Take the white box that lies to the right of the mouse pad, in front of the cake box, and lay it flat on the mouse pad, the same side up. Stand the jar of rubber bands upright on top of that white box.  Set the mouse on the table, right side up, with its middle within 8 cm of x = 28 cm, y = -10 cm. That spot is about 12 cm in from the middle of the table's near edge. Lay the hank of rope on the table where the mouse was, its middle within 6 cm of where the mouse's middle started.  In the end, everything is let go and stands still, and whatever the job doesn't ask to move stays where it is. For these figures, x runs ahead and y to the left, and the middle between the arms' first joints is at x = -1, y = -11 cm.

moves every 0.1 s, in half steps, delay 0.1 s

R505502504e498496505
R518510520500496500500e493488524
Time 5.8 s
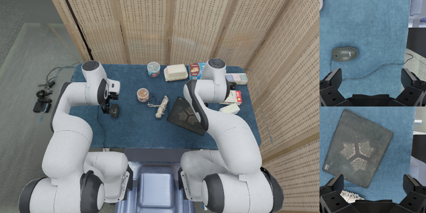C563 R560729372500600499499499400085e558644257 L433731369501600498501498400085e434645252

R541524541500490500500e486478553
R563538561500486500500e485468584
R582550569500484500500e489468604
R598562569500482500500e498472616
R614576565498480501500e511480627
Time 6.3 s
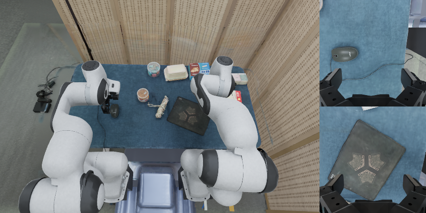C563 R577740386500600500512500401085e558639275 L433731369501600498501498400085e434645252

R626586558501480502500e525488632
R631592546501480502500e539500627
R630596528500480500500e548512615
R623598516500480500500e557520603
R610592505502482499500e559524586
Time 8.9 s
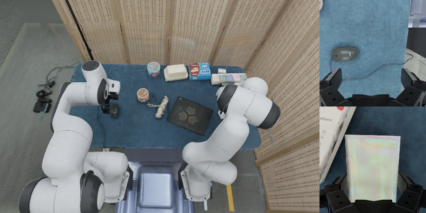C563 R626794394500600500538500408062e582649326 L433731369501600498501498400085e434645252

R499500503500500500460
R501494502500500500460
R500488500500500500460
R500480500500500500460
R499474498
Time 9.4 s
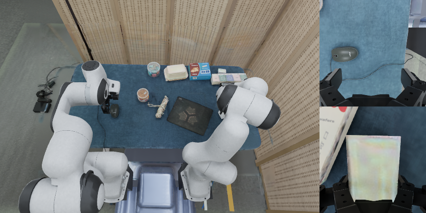C563 R626792394500600500538500408056e581649325 L433731369501600498501498400085e434645252

R499484498
R499496498
hold
hold
hold
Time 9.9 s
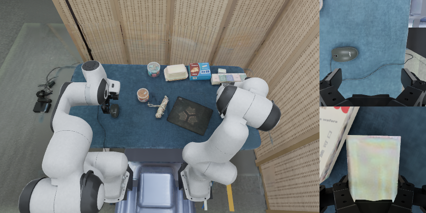C563 R626790394500600500538500408056e579647322 L433731369501600498501498400085e434645252

hold
R488476500
R476450497
R451446495
R438466491
R431494490
R434498493
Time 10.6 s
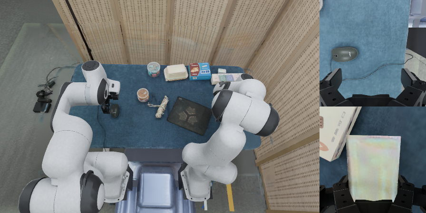C563 R614782393500600499538500408056e573642316 L433731369501600498501498400085e434645252

R434494493
R432496492
R432498492
R433498494
R433498494
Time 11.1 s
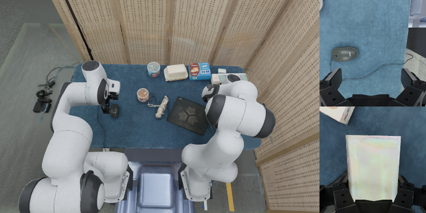C563 R596781392500600500538500408056e567640311 L433731369501600498501498400085e434645252

R433498494
R432498492
R433498494
R432498492
R433500494
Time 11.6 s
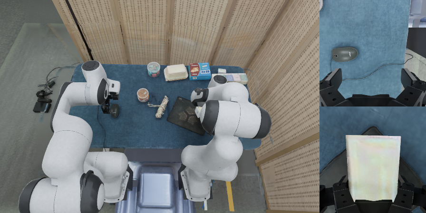C563 R578781390500600499538499408056e562639308 L433731369501600498501498400085e434645252

R433504494
R433508494
R461506496
R471514498
R474520498
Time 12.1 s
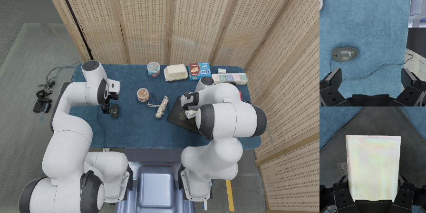C563 R565783389500600500538500408056e559639308 L433731369501600498501498400085e434645252

R461526496
R478514498
R496512500
R498518501
R495524498
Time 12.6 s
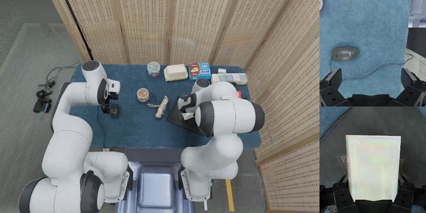C563 R559788389500600500538500408056e559640312 L433731369501600498501498400085e434645252

R494518501
R496512500
R496512500
R496514500
R497514502
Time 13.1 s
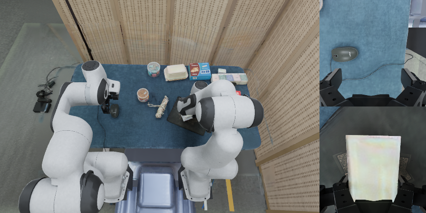C563 R558792388500600500538500408056e560641316 L433731369501600498501498400085e434645252

R499508503
hold
hold
hold
hold
R500498500500500500529
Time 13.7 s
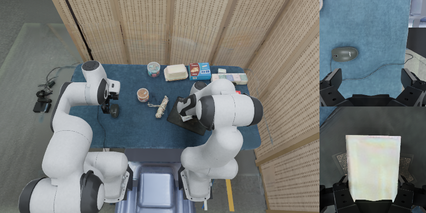C563 R558793389500600500538500408056e561642317 L433731369501600498501498400085e434645252

R500498500500500500529
R500486500500500500529
R499472498500500500522
R497450499500500500513
R494438497500500500505
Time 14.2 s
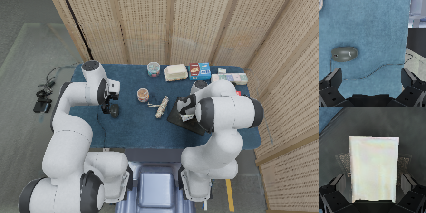C563 R558788389500600500538500408085e559640312 L433731369501600498501498400085e434645252

R478430505
R461428512
R469458510
R491488500
R506510494
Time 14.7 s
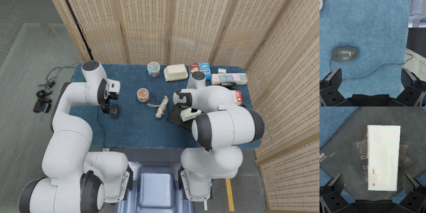C563 R553774391501600500538500407084e555637301 L433731369501600498501498400085e434645252

R502504499
R498500501
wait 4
R496500505e500500504
R479496521499504503500e502502515
R456494540499510503500e504506532
R431492557497516504500e501510547
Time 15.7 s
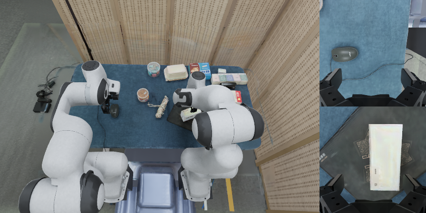C563 R548774395499600500535501406084e555638305 L433731369501600498501498400085e434645252

R417492564499518503500e497512557
R406492570499520503500e491518562
R393496571497524502500e482522570
R380500569496526500500e469528572
R378502565496526497500e461532570
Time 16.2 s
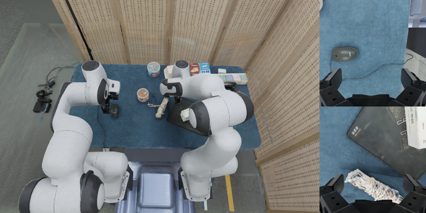C563 R520772412495600499515500401084e551643319 L433731369501600498501498400085e434645252

R381504554498526497500e456534561
R386508545499524494500e449536553
R390512536499522494500e447536545
R401512528499520494500e447536536
R422510520502518495500e456530527
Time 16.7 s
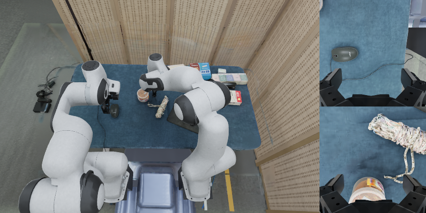C563 R489775423498600499493499400084e540651332 L433731369501600498501498400085e434645252

R443506513502512495500e468522516
R469504506501506497500e480514509
R492502507e490506503
R505502504
hold
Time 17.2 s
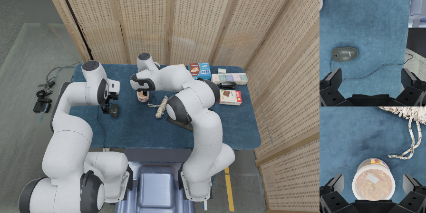C563 R481776425500600499487499401084e534655335 L433731369501600498501498400085e434645252

hold
hold
hold
hold
hold
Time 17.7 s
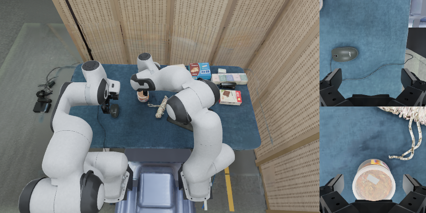C563 R481776424500600499487499401084e534656336 L433731369501600498501498400085e434645252

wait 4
R497524499
R496548497
R493560499
R494552501
R488536502
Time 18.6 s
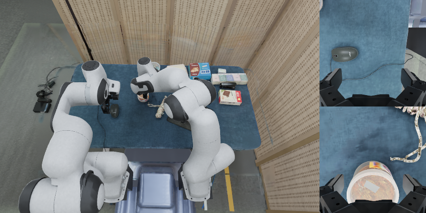C563 R480787424500600499487499401084e531660339 L433731369501600498501498400085e434645252

R480532504
R475524505
R476516506
R489504504
R490504503
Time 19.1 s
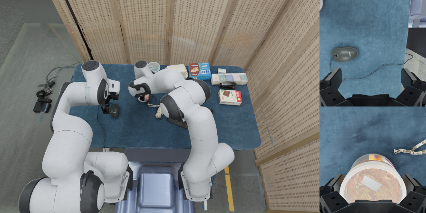C563 R474792425499600499487499401084e528664342 L433731369501600498501498400085e434645252

R489508501
R489506501501500497460
R497502499501500497460
R503496501500500500460
R503496501500500500460
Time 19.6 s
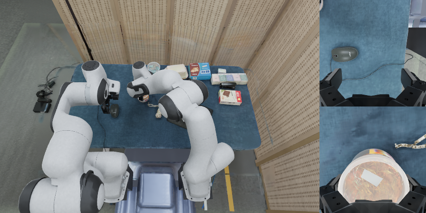C563 R473794425500600500487500401081e527665343 L433731369501600498501498400085e434645252

R502490499500500500460
R499484498
R502478499
R502476499
R502484499
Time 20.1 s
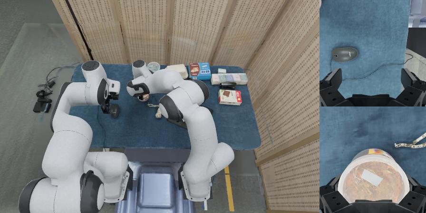C563 R473790425500600500487500401081e527664342 L433731369501600498501498400085e434645252

R503494496
hold
hold
hold
hold
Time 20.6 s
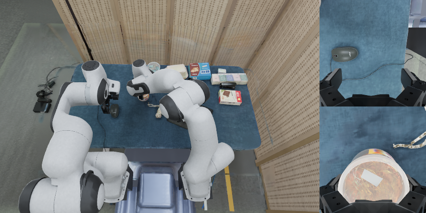C563 R473789425501600500487500401081e528662340 L433731369501600498501498400085e434645252

R502470499
R505442497
R517426490
R526436485
R539458480
R547466478
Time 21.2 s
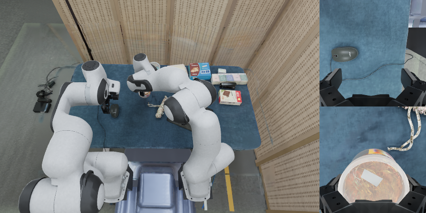C563 R478774423501600500486500401081e533655334 L433731369501600498501498400085e434645252

R556478473
R560488471
R562500472
R562502472
R561500473
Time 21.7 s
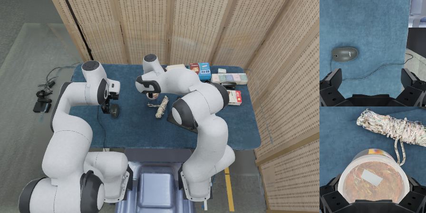C563 R494771416501600500486500401081e540648326 L433731369501600498501498400085e434645252

R560498471
R561498473
R561500473
R561500473
R560500471
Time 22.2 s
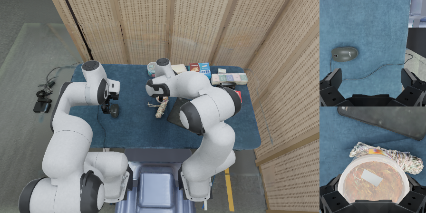C563 R510771409501600500486500401081e547643318 L433731369501600498501498400085e434645252

R561498473
R561498473
R561500473
R561500473
R561500473
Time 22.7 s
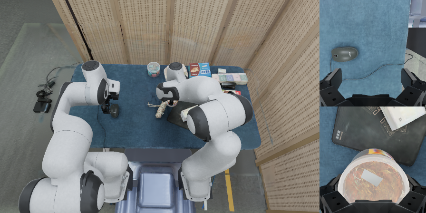C563 R526771402501600500486500401081e552640310 L433731369501600498501498400085e434645252

R561498473
R561500473
R561500473
R563500474
R562500475
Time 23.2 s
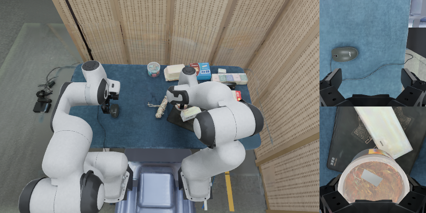C563 R543771395500600499486499401081e557638303 L433731369501600498501498400085e434645252

R535500485
R529504486
R529508486
R541508484
R525502491
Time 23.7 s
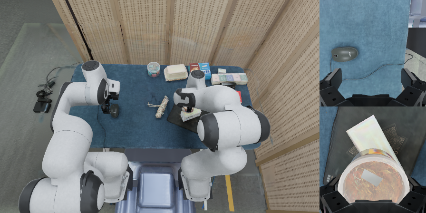C563 R553773391500600500486500401081e559637300 L433731369501600498501498400085e434645252

R511506496
R510512497
R515518494
R514516497
R511512499
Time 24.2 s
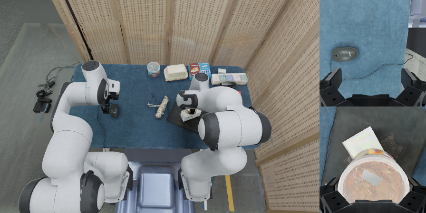C563 R556775389500600500486500401081e560637300 L433731369501600498501498400085e434645252

R509510500
R511512499
R510510497
R506506499
hold
